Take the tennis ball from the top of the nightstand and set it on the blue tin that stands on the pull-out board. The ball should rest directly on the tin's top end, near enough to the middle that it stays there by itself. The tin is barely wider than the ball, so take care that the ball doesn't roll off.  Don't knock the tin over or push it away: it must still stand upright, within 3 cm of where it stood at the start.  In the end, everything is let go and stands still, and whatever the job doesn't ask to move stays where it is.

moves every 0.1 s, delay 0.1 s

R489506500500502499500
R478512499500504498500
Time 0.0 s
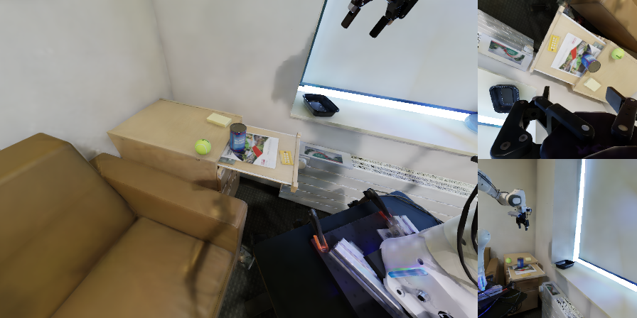C545 R569515375480595522403484481089e613444244

R460522499499506498500
R448530499499507497500
R436538500499507497500
R429543501499507498500
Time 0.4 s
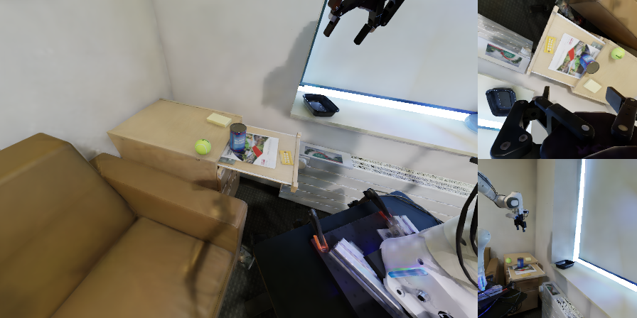C545 R558521374483596522402486485089e610442247

R425546502499508498500
R424548502499508498500
R424548503499508498500
R425547505499508497500
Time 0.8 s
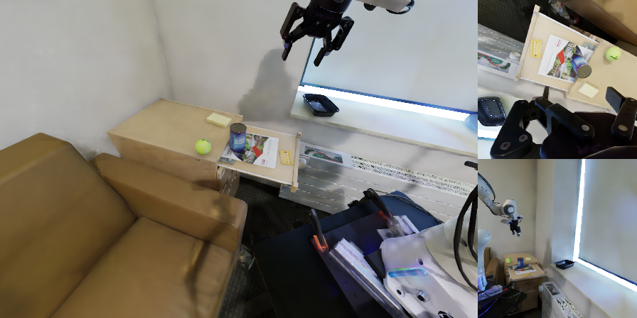C545 R536534372487597522401488491089e603440257

R425547508499508497500
R424548510499508497500
R424551512499508497500
R424553513499508498500
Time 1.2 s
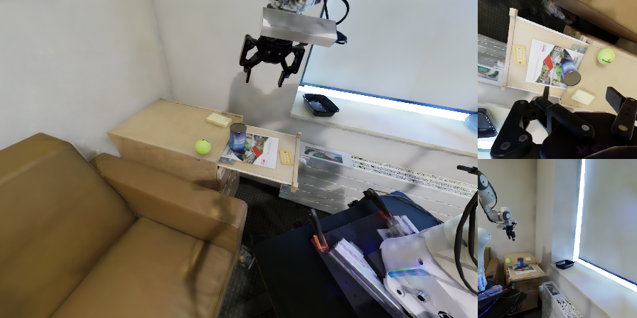C545 R515548371492597522400492498089e593439273

R424556513499508498500
R424558513499508498500
R426559513498508498500
R429560514498508498500
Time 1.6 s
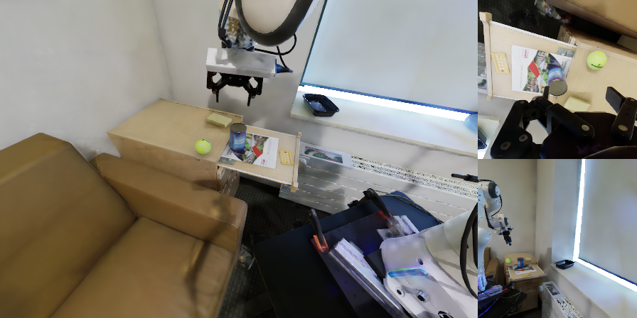C545 R494564371496597522400495505089e581445293

R439558515499508497500
R448557517499508496500
R459552517500508495500
R466548517500508495500
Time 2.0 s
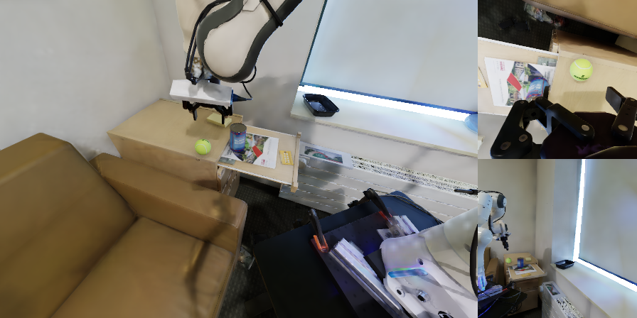C545 R477581372498598520401496512089e568457309

R475542517501507496500
R481538517502505496500
R488531516502503497500
R493525514502502497500
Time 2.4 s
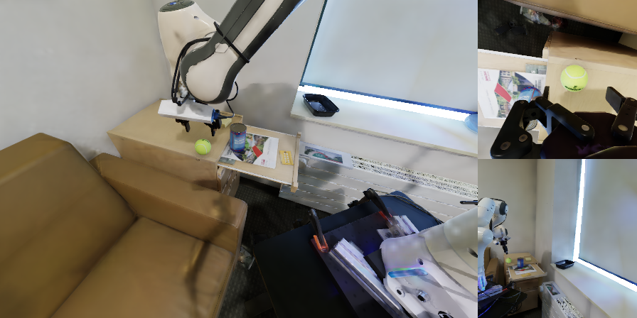C545 R469595374501598518401498517089e558467316

R496517512502502498500
R498511510502501498500
R499505508502501498500
R500501507503501499500
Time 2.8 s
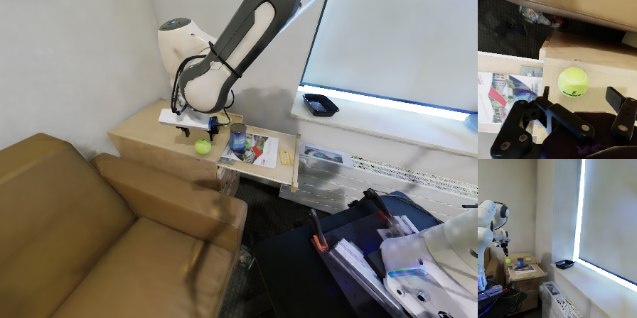C545 R467601376502598518402499518089e555472318

R501499506503501499500
R501498506503501499500
R501498505
R501498505
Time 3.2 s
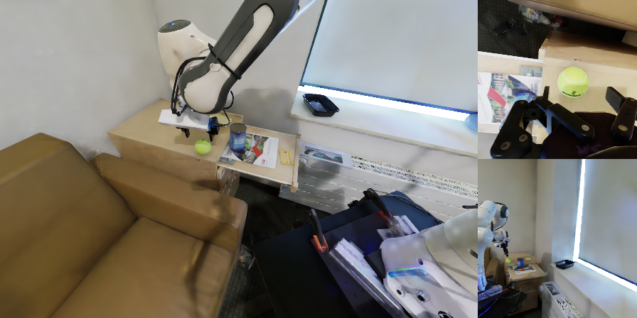C545 R467601376503598518402499518089e555473318

R501499504
R501499503
hold
hold
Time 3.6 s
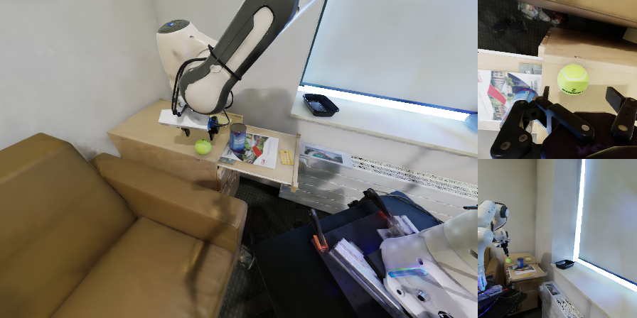C545 R467601378503598520402499518089e554473318

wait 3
R500510502
R500521505
R500530507
R498535508
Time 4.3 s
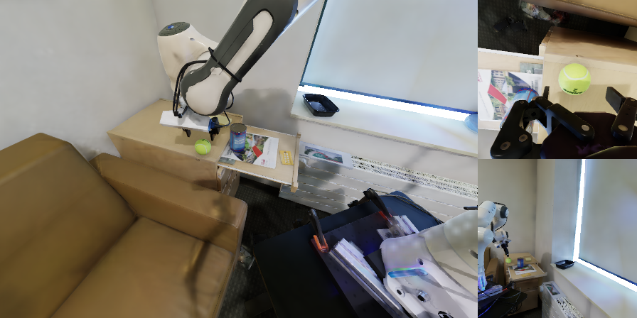C545 R468603378504598521402500519089e554474318

R495531508
R494527507
R493521506
R494517505
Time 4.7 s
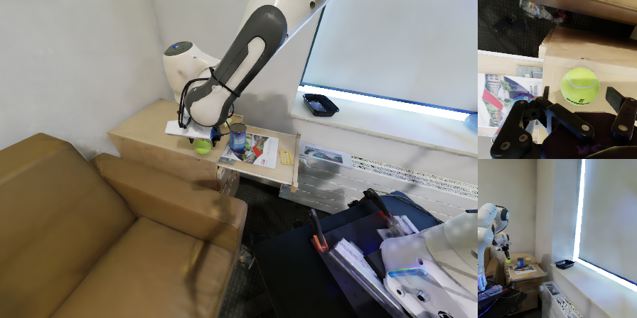C545 R469612380505598520402501519089e551479321

R494514505
R494511504
R495510504
R495511503
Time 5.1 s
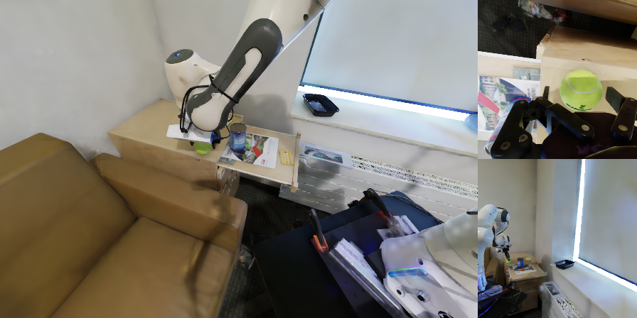C545 R469615381505598520402501519089e550482322

R496512503
R496511503
R495509502
R495506502
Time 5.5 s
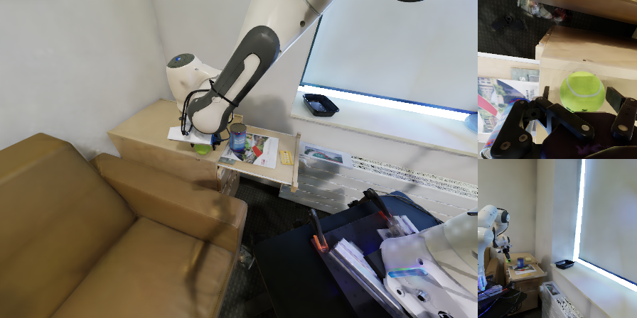C545 R469618381505598520402501519089e550484322

R495503501
R496502501
R496502501
R497503501
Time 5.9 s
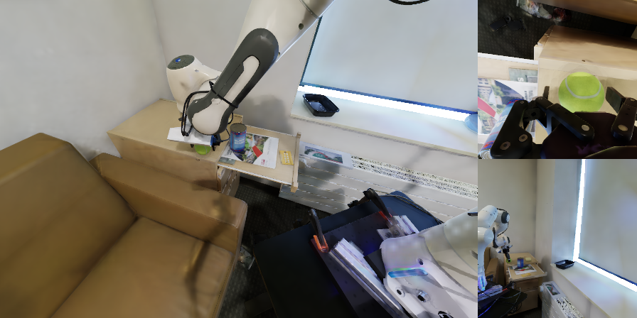C545 R468618382505598520402501519089e549484322

R498502501
R499502500
hold
hold
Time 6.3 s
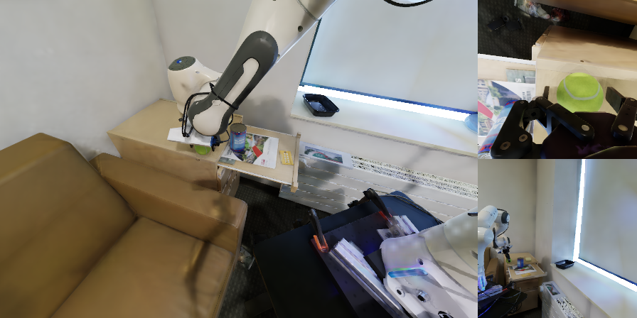C545 R468619382503598520402500519089e549485322

hold
hold
R500499500500500499460
R501499500500500499460
R501499500499500499460
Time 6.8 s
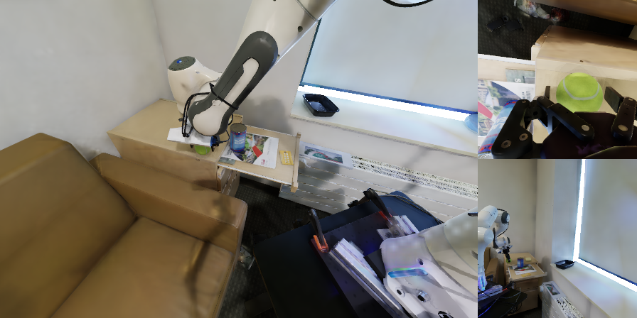C545 R467619382503598521402499519081e549485322

R501500500499500499460
R502500500499500499460
R502500499499500499460
R502500499499500499460
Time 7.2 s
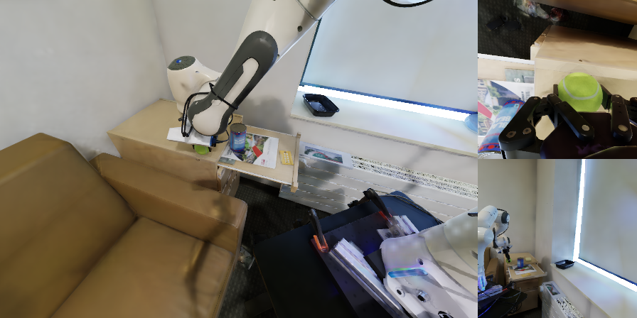C545 R467619382503598521402499519065e549485322

R502501499
hold
hold
hold
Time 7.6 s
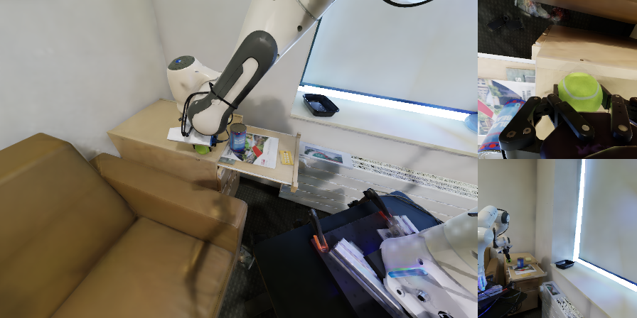C545 R468619382504598521402500519065e549485322

hold
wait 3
R500489498
R500478498
R501459499
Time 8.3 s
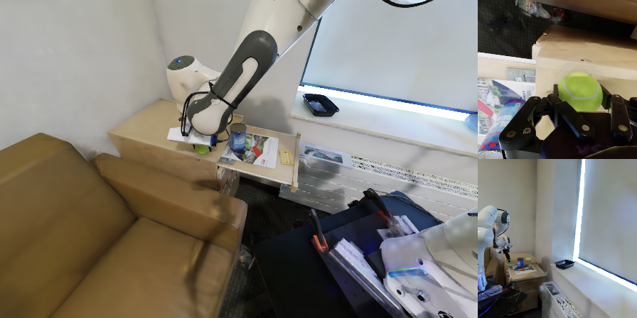C545 R468619382504598520402501518065e549485322

R503441501
R514424506
R525415509
R543422513
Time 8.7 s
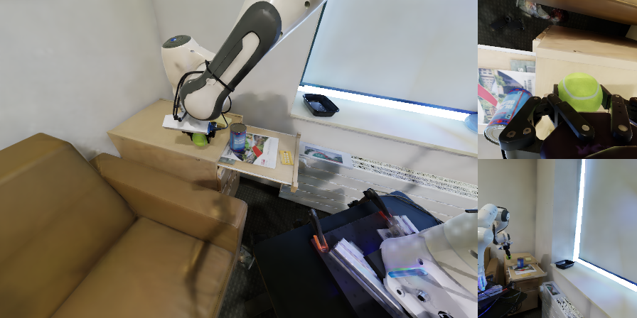C545 R467606384504598520402500518065e553479321

R556432516
R564452518
R566467518
R561483515
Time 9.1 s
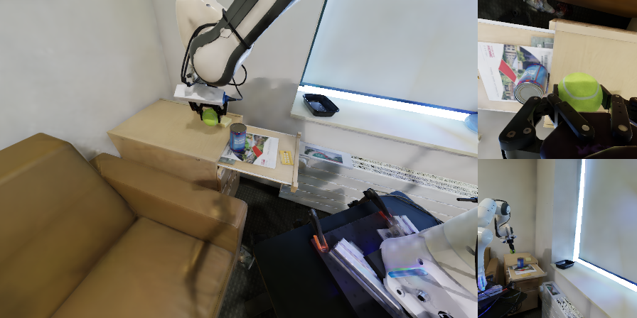C545 R479588392504598520402501519065e562467319

R554492513
R544498511
R537501510502500503490
R529502507502500503490
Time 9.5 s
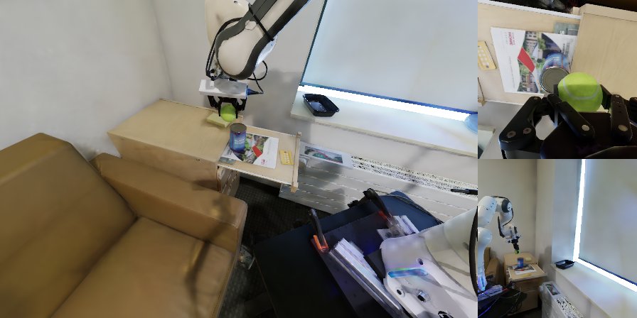C545 R495588398506598518402503519065e569463319

R524502506502500503490
R517499503502500502490
R512497502503500502490
R507494501503500502490
